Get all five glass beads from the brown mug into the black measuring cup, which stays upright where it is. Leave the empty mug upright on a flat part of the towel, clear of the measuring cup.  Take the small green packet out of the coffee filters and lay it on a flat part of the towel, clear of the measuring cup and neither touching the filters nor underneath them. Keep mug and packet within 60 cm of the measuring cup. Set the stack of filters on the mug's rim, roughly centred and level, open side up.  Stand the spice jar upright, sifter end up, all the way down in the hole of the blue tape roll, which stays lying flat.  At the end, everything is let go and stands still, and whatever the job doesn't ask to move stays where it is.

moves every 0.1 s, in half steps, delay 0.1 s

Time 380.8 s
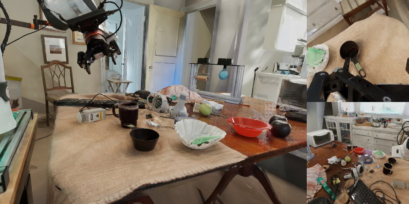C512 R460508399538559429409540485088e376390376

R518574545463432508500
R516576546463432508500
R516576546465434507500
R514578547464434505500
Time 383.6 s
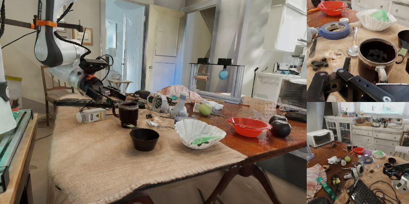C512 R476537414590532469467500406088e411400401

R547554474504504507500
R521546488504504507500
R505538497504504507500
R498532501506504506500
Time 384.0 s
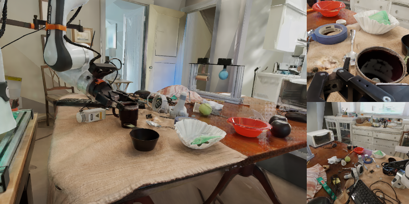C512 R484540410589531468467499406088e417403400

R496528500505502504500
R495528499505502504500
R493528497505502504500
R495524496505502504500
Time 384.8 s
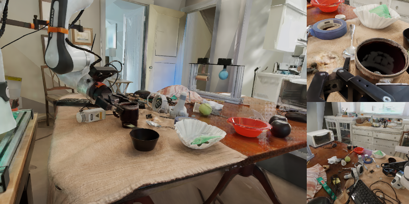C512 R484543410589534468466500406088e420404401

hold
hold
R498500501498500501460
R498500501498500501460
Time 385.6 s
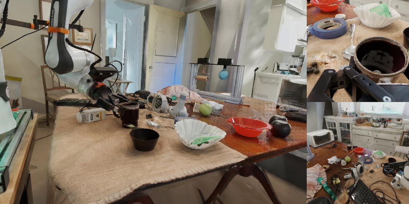C512 R484544410588534468466500406074e420404401

R499500498498500501460
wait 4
R501464497499504503490
R500428496500506504490
R500388481506526515490
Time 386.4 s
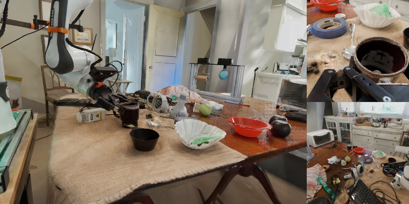C512 R483544410588535467465499406074e418403400

R504350467510542520490
R507336461514552524490
R508338458515556526490
R506364455516558528490
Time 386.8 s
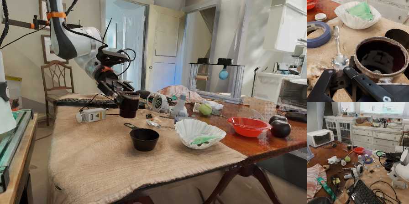C512 R484531406572549450445495417074e406395390

R501392451516560530490
R501428451517560532490
R501452451516562535490
R500474449512564535490
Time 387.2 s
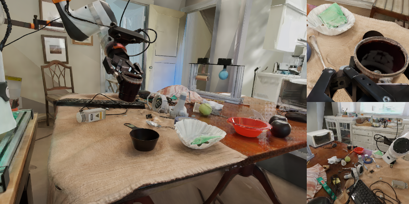C512 R484517400544564437423490437074e394391382

R499490452511564538490
R499516456509564539490
R500536461508566542490
R503556461510564545490
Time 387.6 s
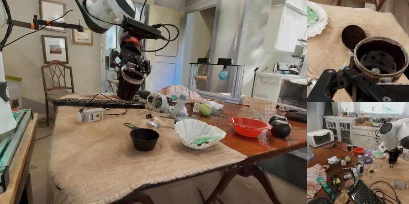C512 R484516392510575434410479463074e401392382

R504568463514562547490
R509568464523550551490
R512562465533538555490
R514544468542524554490
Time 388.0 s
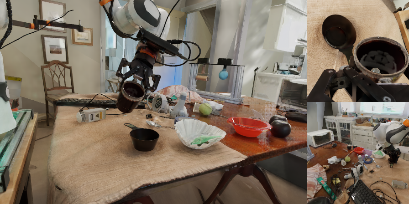C512 R485528385474580446409461486074e417398383

R517526474551512554490
R513510483545504545490
R509500492540502537490
R500492504524500525490
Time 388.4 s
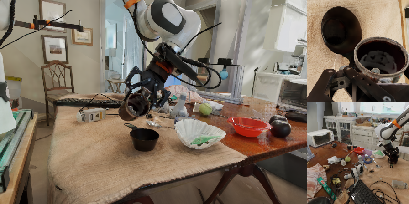C512 R489535379452582469419445480074e429405379

R494486513513500518490
R488482519504498511490
R483480519501500509490
R482478517499500510490
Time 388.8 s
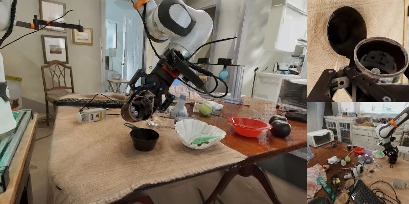C512 R490536378448582475422442475074e433407377

R481478516499500510490
R485482514500500507490
R491490508
R494494501
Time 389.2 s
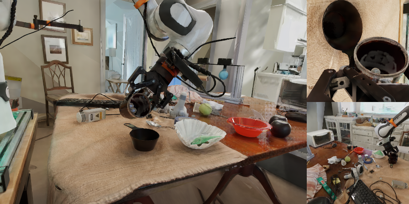C512 R489534380445580475424440475074e433407377

R498496497
R500498496
R500498496
hold
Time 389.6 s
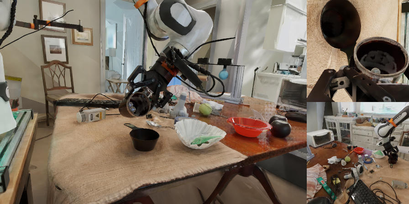C512 R488533380444579475425439475074e433407378

hold
hold
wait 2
R502506499511500507490
R502512496524500516490
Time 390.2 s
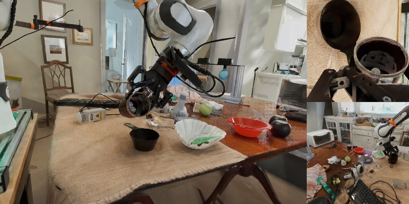C512 R488533380444579476425439475074e433407377

R507520491539500526490
R512530486548502534490
R518536483555502537490
R521540485557502538490
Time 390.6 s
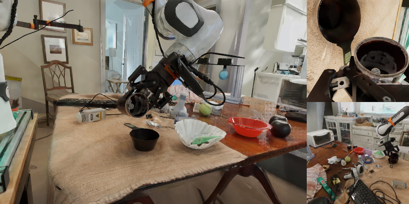C512 R487533379435575489433436463074e437411375

R523536488556502532490
R523530496555504526490
R523522500553504519490
R522514498553506515490
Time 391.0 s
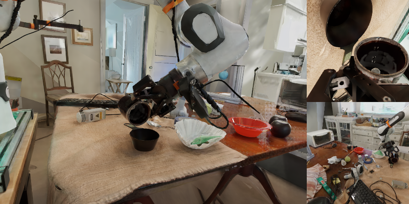C512 R488537377424564510442439446074e446421368

R521510499548508511490
R520508498546510507490
R517506497541512503490
R515506498540512502490
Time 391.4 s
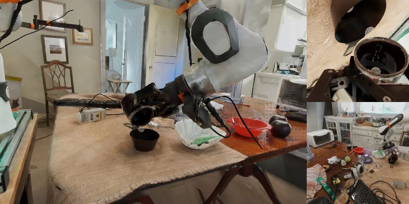C512 R491537376422557527442451435074e450427361

R512506497540512502490
R511504498542514501490
R509506499535512500490
R509508499531510500490
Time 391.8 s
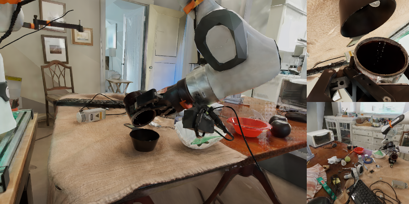C512 R492536375425551541438465430074e451430355

R505508501520508502490
R505508504513504502490
R503508505507502503490
R501506506505502504490
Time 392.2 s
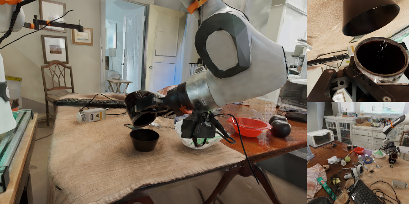C512 R493536374427548548435472429074e451432352

R500506504
R499508503
R501508502
R500506500
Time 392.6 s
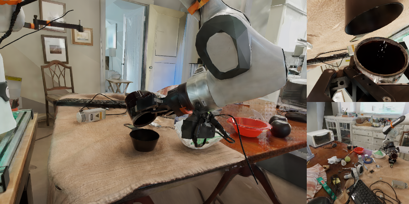C512 R493536375426547549436473429074e452433351

hold
hold
hold
hold
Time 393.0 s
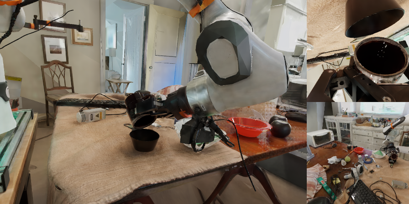C512 R493537375426545550435473429074e452435350

hold
hold
hold
hold
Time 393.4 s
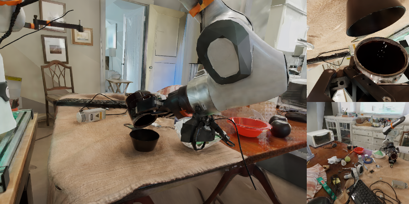C512 R494537375426545550435472429074e451434351

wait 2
R495480503490498492490
R493460511482498485490
R488456523465496469490
R480460533451496457490
R468468540440494450490
R456472543436494447490
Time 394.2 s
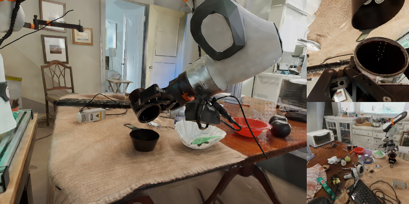C512 R496533379433561542431470434074e446423356

R449480540435494446490
R449486535437494445490
R450490530437494445490
R455492527438494444490
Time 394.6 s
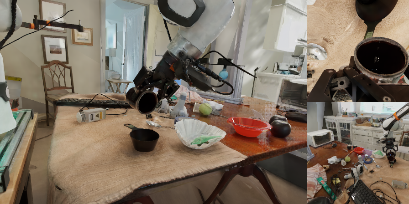C512 R493531387450585517426468442074e430405368

R463494527440494442490
R468494528440494442490
R473496530442494441490
R478496534445494442490
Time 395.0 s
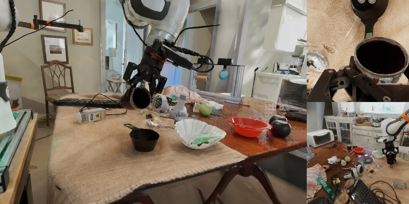C512 R489531392473595485419469450074e415396376

R482498536446494441490
R486500539447494443490
R488502542447492443490
R490504546448492445490
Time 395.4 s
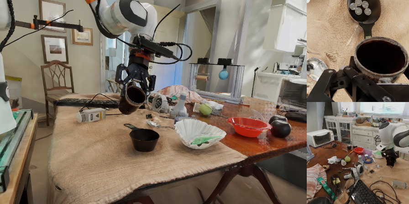C512 R485532397498589454413476457074e409394381

R491510547447492446490
R493518551446492448490
R497532553446492448490
R503544559446494448490
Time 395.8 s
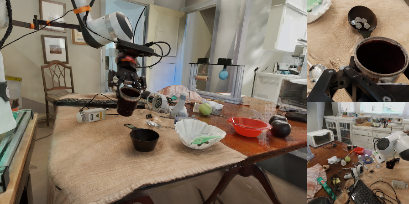C512 R481532401522568431409488459074e412397389

R508556556456494457490
R512564551464496468490
R514562536479498480490
R519552521487498489490
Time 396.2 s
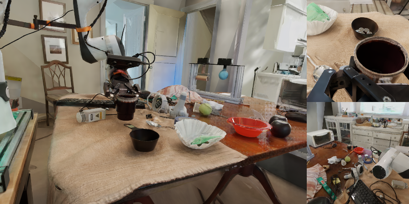C512 R479537408536544418409498459074e424407402

R522536513494498494490
R520524509
R515512510
R512506509
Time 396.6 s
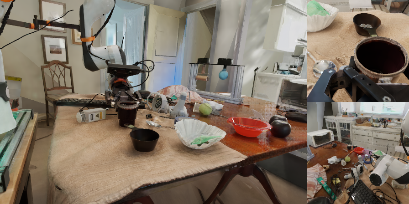C512 R480543408537541416408499460074e429414406

R511502510
R510502508
R508504509
R508504509
R507504508
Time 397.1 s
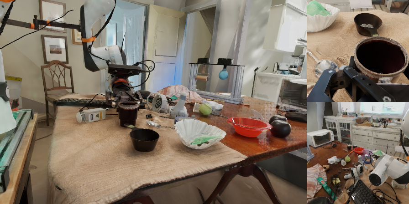C512 R481543409537540416409500459074e429414407

R503504505
R502502503
hold
hold
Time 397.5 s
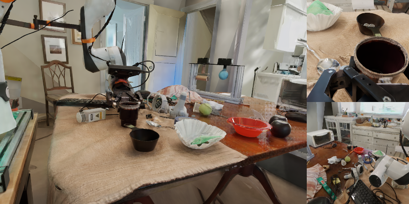C512 R482544410539540417409500458074e429414408

hold
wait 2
R499502498500500500514
R499500498500500500514
R499500498500500500514
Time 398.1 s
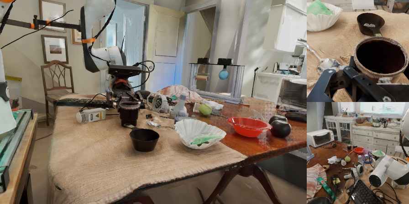C512 R482543410539540417409500458077e429415408

R500502500501500502508
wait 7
R489494521
R480484540
R472462563503504498500
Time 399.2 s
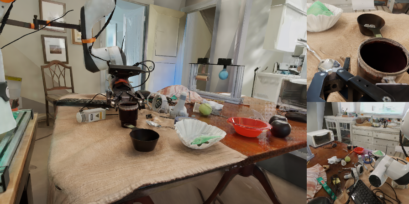C512 R482543410539540417409500458088e429414408

R464444577505508497500
R488410551514524485500
R515386517524538474500
R543378474533552466500
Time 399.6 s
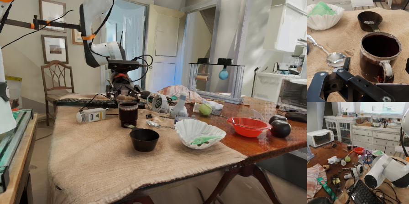C512 R480537420536542417408506462088e426412408

R561382443538558461500
R567402425539562460500
R566424423544560460500
R563446430544560460500
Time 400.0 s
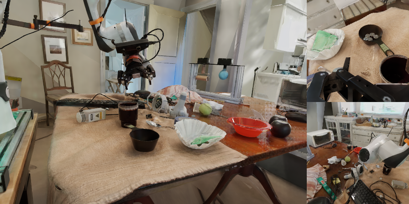C512 R490520413523551417404528491088e421404399

R562460435544560457500
R561472438543560458500
R562480440543560458500
R563494442543560458500
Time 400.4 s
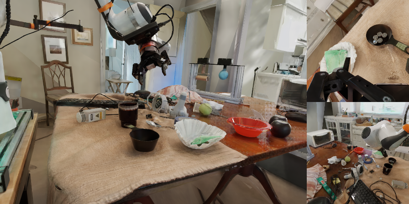C512 R502514402512565425415546527088e418400391

R566504442543560458500
R567518444543560458500
R567530444544560460500
R567542444544560460500
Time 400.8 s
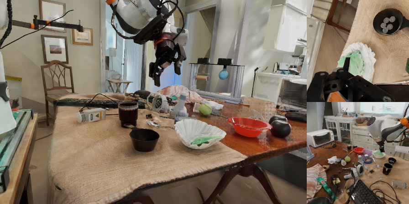C512 R514514392507578438439552559088e419399385

R568550446544560460500
R568568446542562461500
R569586447542562461500
R569606447543562463500
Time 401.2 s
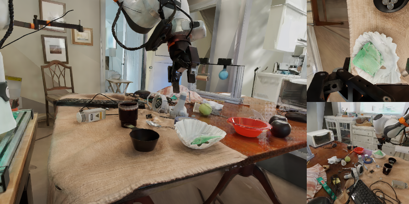C512 R526520382510588454471547584088e422400379

R571620446543560463500
R558612456535552470500
R547598465530544475500
R529564485520528486500
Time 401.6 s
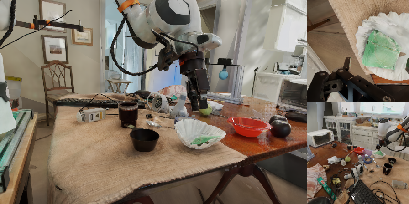C512 R537535372517593469503531595088e430405375

R517536501512518493500
R510516508506510499500
R506506510504506500500
R503506510503506501500
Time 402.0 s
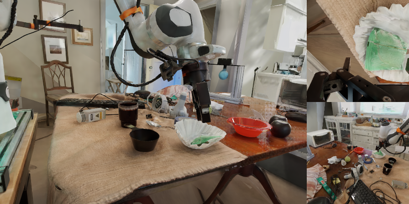C512 R540540370520594473512525596088e435408374

R499508510
R498510508
R497510507
R499506503
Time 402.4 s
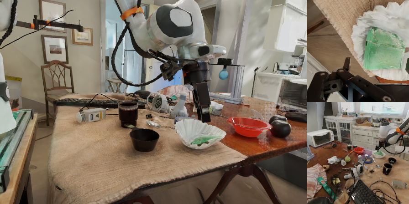C512 R540540371519595474514524596088e435409374

hold
hold
hold
hold
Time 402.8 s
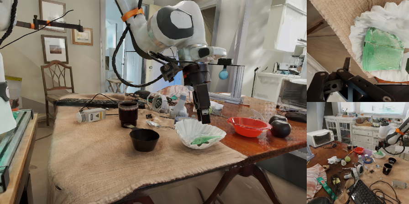C512 R540541372519595474515524596088e435409374

hold
hold
hold
hold
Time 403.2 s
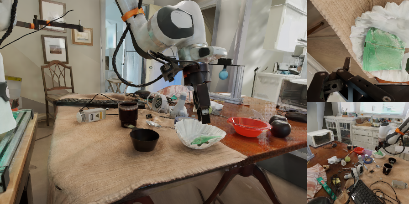C512 R540541372518595473515524596088e436409375

R502528492498502497460
R508556482496506493460
R511566479496504493461
R518566480496502493470
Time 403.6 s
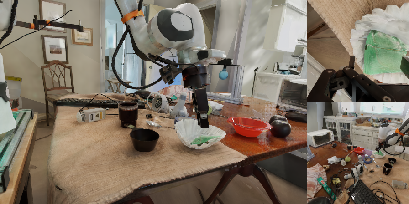C512 R539544371518594472517525595071e437410375

R520552483499498494480
R522536487499498494489
R520518490499496494500
R515510491499496494500
